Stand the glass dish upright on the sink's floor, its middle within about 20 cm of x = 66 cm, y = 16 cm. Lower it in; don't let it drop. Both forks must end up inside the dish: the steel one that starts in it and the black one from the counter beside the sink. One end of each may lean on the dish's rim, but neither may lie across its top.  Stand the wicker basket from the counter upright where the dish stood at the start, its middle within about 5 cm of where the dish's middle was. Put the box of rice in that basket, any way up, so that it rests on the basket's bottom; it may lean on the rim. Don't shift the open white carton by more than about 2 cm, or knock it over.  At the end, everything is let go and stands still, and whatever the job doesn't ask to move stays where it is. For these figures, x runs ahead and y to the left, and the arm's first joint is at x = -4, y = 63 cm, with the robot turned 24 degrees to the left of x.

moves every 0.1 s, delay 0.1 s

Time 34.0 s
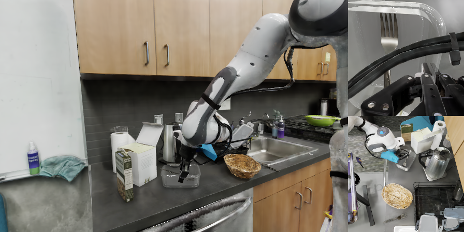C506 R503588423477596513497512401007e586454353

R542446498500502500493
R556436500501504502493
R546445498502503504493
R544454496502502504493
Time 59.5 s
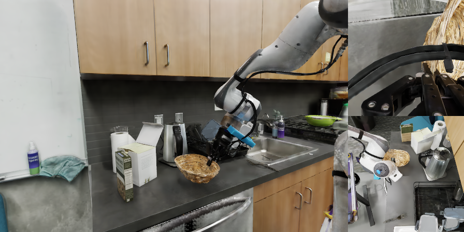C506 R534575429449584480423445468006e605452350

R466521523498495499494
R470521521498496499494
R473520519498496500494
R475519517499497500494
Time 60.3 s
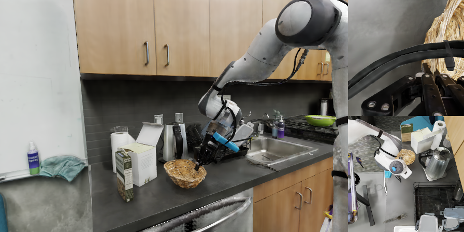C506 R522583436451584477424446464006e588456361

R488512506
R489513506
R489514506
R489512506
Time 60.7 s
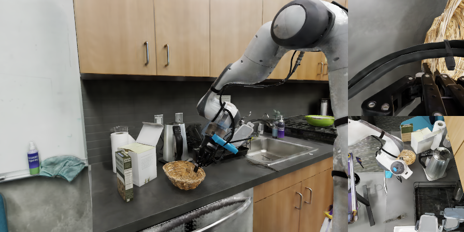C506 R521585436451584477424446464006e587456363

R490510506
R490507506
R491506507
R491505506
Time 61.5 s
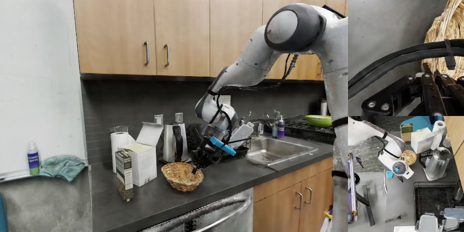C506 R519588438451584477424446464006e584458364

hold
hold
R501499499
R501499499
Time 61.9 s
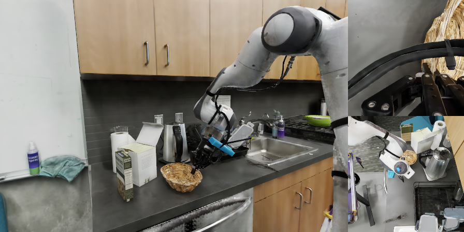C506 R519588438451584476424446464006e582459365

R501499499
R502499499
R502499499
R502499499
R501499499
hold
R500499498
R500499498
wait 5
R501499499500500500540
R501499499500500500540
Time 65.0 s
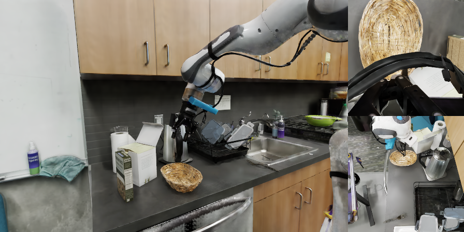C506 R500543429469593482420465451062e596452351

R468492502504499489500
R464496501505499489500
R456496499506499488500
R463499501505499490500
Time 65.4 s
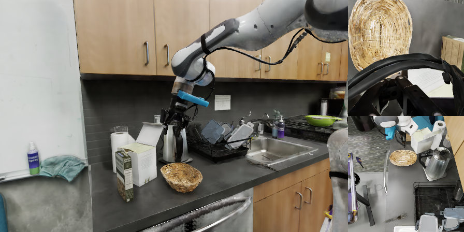C506 R493540426475596485419471449062e592453351

R460501499505499490500
R458504499505499489500
R453504497506499488500
R460505500505500490500
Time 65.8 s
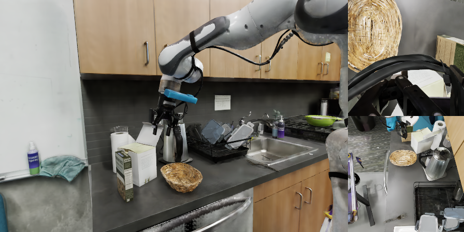C506 R483538423482598488419478446062e586454353

R457507499505500491500
R456510499505499490500
R451510497506499490500
R459510499505499491500
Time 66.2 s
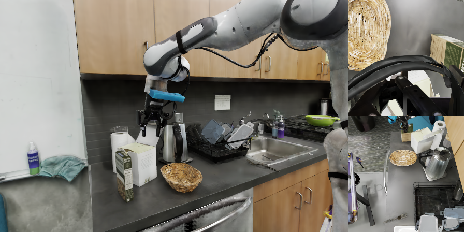C506 R473538419488599491419485443062e578457354

R456512498505500492500
R456514499505500492500
R456514498505500492500
R458514499505500493500
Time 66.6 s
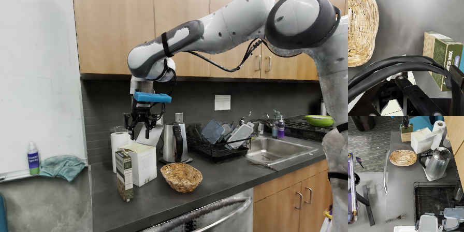C506 R462540415494600495419492441062e569461355

R463515500504500494500
R468516502504501495500
R474516503503501495500
R477514504503501496500
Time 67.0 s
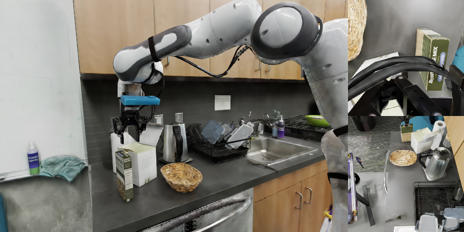C506 R453543412497600497420496440062e561465356

R480513504503501496500
R482512504503501497500
R485511503502501497500
R487512503502501497500
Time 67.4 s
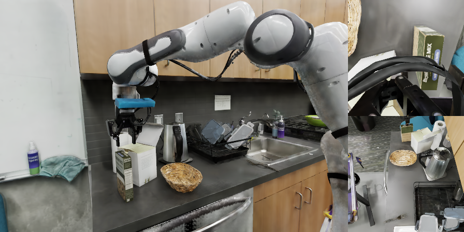C506 R451544412498600498420497440062e558468356

R488514504502501497500
R488515504502501497500
R489513504502502498500
R490511504502502498500
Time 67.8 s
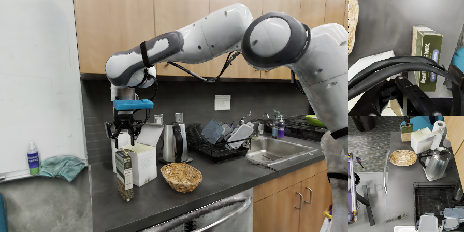C506 R450546411499600498420498440062e557469357

R490509505502501498500
R490508505
R490508505
R491508505
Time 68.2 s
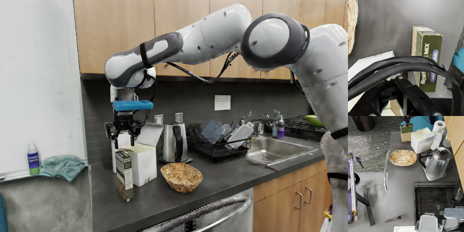C506 R449547412499600498420498440062e556469357

R492508504
R494506504
R497502503
R500499503
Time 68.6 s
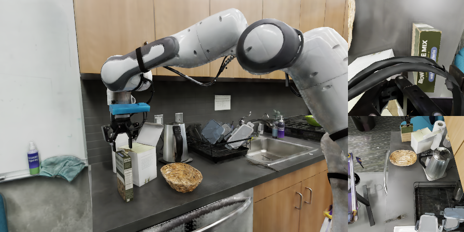C506 R447549412501600500420500440062e554471357

R501497501
R502497500
R502498498
R502499497
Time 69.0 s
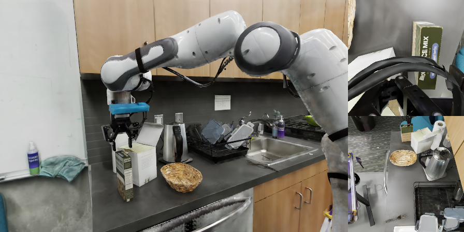C506 R447549413501600500419500441062e553472358

R502500497
R502500498
R502500499
R503500499
R503500499
R503500499
R503500499
R502500499
R502499499
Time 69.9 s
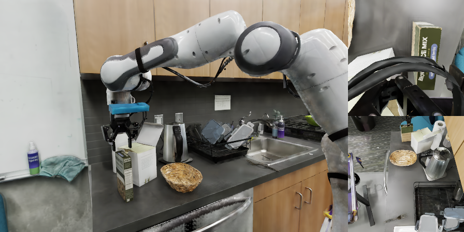C506 R447549413501600499419500441062e553472358

R502499499
hold
hold
hold
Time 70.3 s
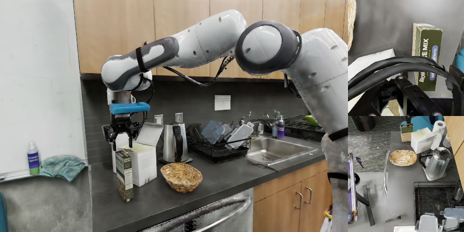C506 R447549412501600499419500441062e554472358

hold
R498501500
R498501501
R498510500
R497518500
R497523499
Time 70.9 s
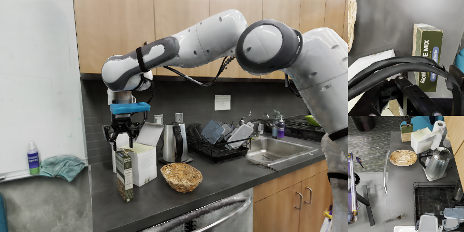C506 R448549412501600499419500441062e554471358

R497523499
R496521499
R495517500
R494515501
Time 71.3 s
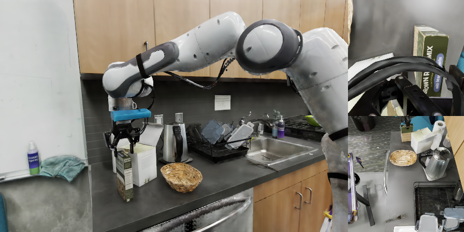C506 R448555412501600499419500441062e554471358

R494514501
R494514501
R493514501
R493512502
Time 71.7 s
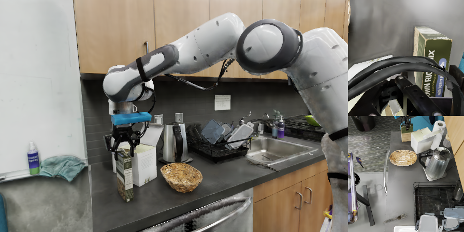C506 R449558411501600499419500441062e554471358

R493509502
R493507503
R493505503
R493505503
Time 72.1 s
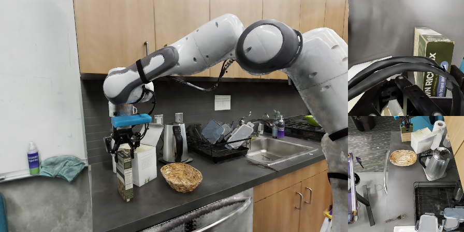C506 R449559411501600499420500441062e554472358

R493505503
R493504502
R494503502
R495501502
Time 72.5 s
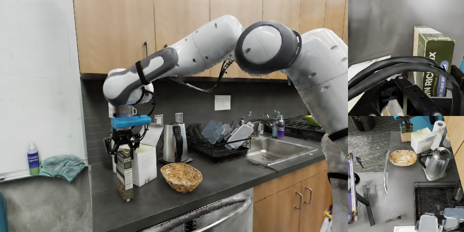C506 R448561411501600499420500441062e553472358

R496499502
R497498501
R499498501
hold
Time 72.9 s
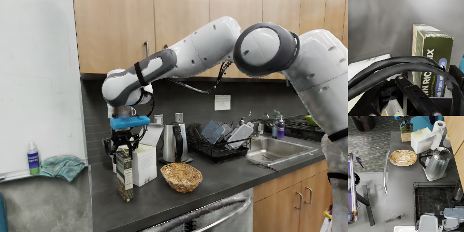C506 R447561412500600500420500440062e552473358

hold
hold
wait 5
R501500500500501500460
R501499500500501500460
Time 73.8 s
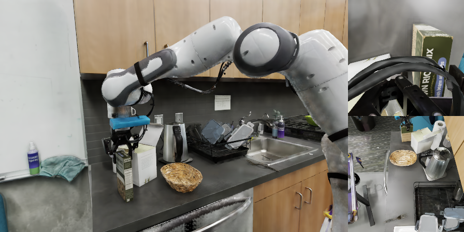C506 R447561412501600500420500440060e552473358

R501499500500501500460
R501499500500501500460
R500499500500500500461
R500500499500500500470
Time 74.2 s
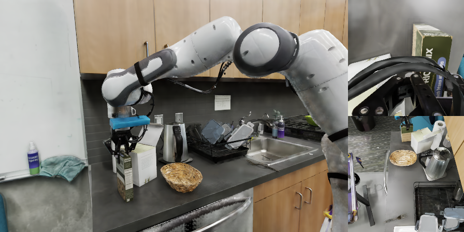C506 R447561412501600500419500441028e552473358

R500500499500500500475
R500500499500500500475
R500500499500500500475
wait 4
R504486497
R507471495
R520454488500502500490
R531439481500503501490
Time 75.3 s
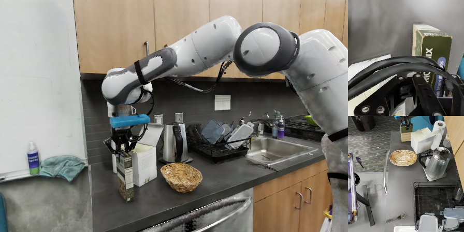C506 R447559411501600499419500441026e554472358

R547434481501505501490
R560436483501506500490
R565451492501506500490
R564466500501505500490
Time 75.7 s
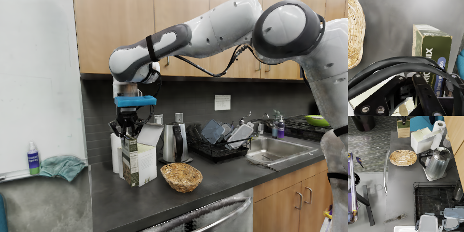C506 R457541408501600499416500446026e563464354

R560478506501505500490
R546489505501504500490
R543494509501503500490
R543496513501503500490
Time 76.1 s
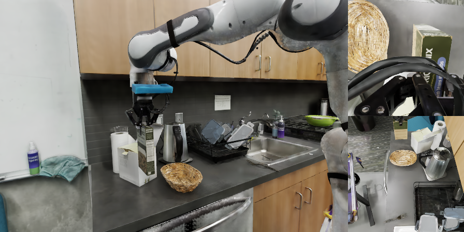C506 R472533410501600499413500451026e576457352

R546497518501504501490
R537497515501503501490
R537499518501502502490
R536503521502501502490
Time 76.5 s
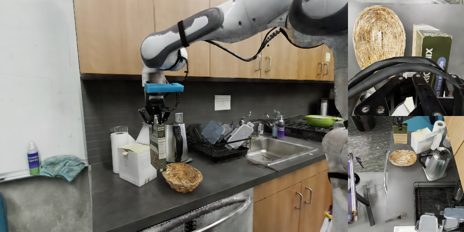C506 R482532415502600498410501456026e581455351

R539506525502501502490
R531506521502500502490
R530510520502499502490
R527512518502499503490
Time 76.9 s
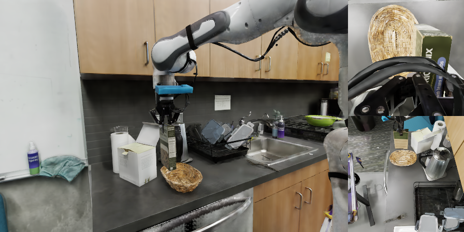C506 R492534422503600497408501460026e585454352

R525514517502499503490
R524513516502498503490
R519509512503498503490
R514508508503497503490
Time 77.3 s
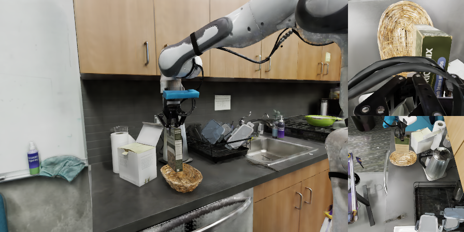C506 R498539428502600497407501463026e587454352

R510508504503496502490
R509508503502496502490
R508508503502496502490
R508507504502496502490
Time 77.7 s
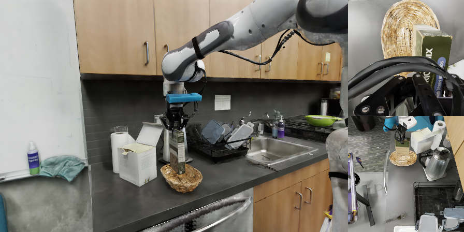C506 R500542429503600497407501463026e588453352

R507507505502496503490
R507507505503497503490
R506505504503497503490
R505502503502497502490
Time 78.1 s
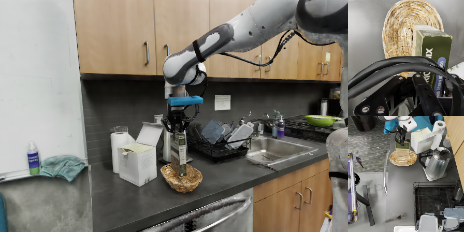C506 R502545430502600498407501463026e588453352

R505500502502496502490
R504498502502496502490
R504498502502496502490
R504498502502496502490
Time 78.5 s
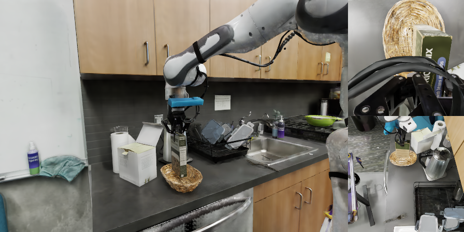C506 R502546430502600498407501463026e588453352

R504498501502497502490
R503498500
R502498499
hold
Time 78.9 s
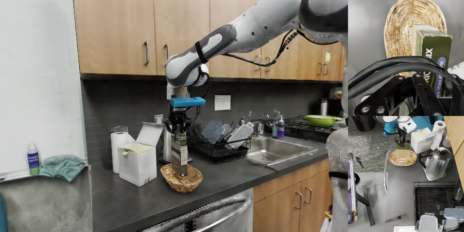C506 R503545431501600499408500461026e590453352

hold
hold
R498501500
R498501500
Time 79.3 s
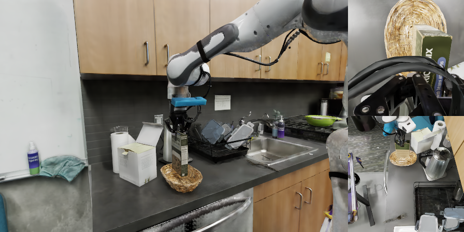C506 R503545430500600499408500460026e591453351

hold
hold
R499501502
R499501502
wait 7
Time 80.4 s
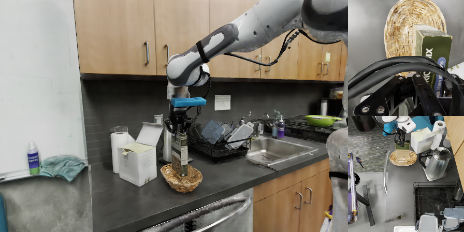C506 R503545430500600499408500460026e590453351

hold
R499498501
R499498501
R501510501
R503519501
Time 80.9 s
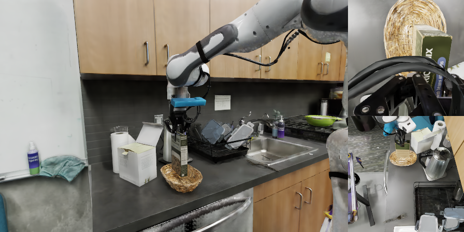C506 R503545430500600500408500460026e590453352

R505526501
R505523500
R506521498
R505517497
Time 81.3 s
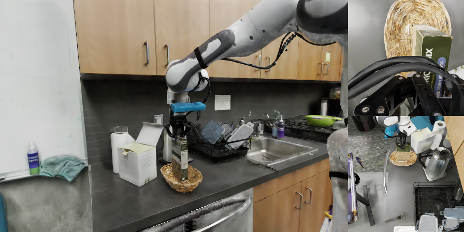C506 R503551432501600500408501461026e588453353

R505515496
R506514496
R506513496
R505513496
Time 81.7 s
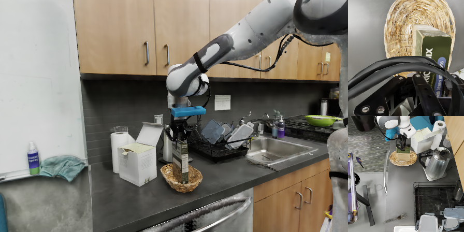C506 R504555432501600500408501461026e587454353

R505513496
R505512496
R504509496
R504506496
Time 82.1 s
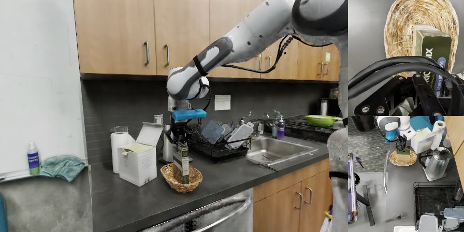C506 R504558432501600500408501461026e587454354

R504504495
R503503495
R503502495
R503502495
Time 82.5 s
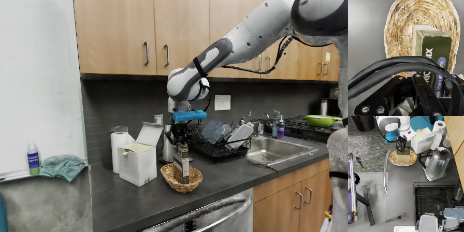C506 R504559432502600500408502461026e587454354

R503500496
R503500495
R503500495
R502500496
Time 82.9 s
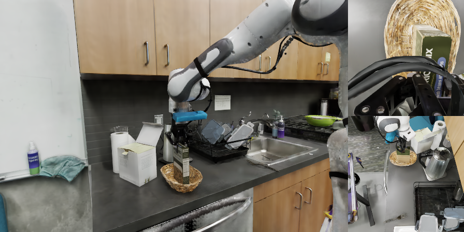C506 R505559432501600500408501460026e587454353

R502500496
R501500498
hold
hold
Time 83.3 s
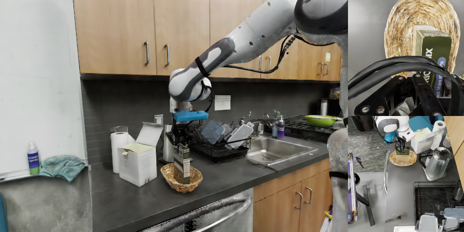C506 R505559431500600500408500460026e588454353

hold
R499500500500500500537
R499500500500500500537
R499499500500500500537
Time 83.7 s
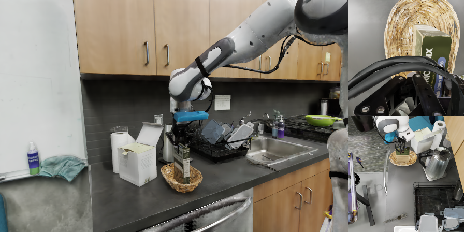C506 R505559431500600500408500460030e588454353

R500500500500500499528
R500476501500500499519
R500453501500500499510
R503445502
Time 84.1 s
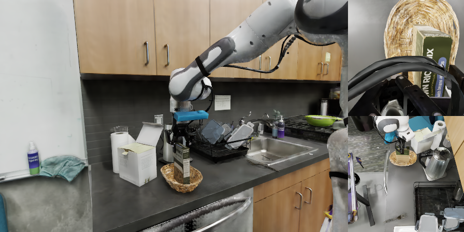C506 R505556431500600499408500460062e590453352

R506446504
R522453509501499499500
R537460515501498498500
R547470520502497498500
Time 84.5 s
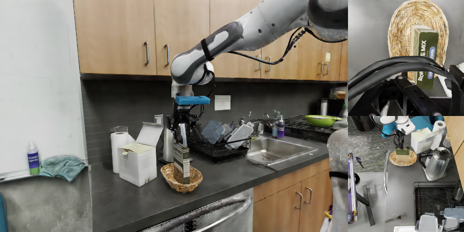C506 R508543431498600498408498460062e594452350

R552477522502497498500
R552483520502497498500
R539490513502497497500
R539497511502497497500
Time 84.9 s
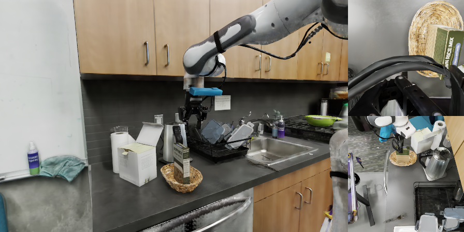C506 R521535437497600498409497458062e601451348

R541501512502496497500
R547504514502496497500
R540503513502497497500
R541505513503497498500
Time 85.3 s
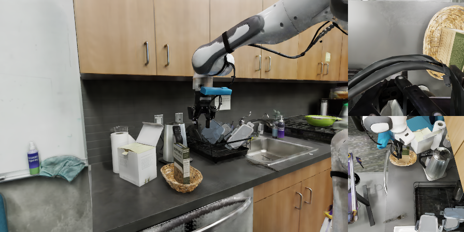C506 R532536440498600498411497455062e606451346

R542506514503496498500
R545509516504496498500
R537507515504497498500
R537509516504497499500
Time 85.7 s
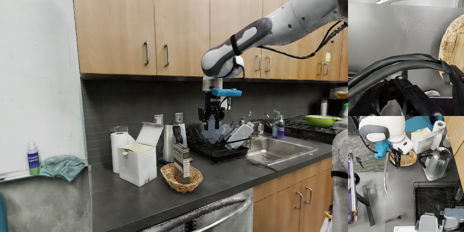C506 R543538443499600497412497452062e609451345

R538511516504496499500
R543513518504496499500
R536511516504497498500
R537511516504496498500
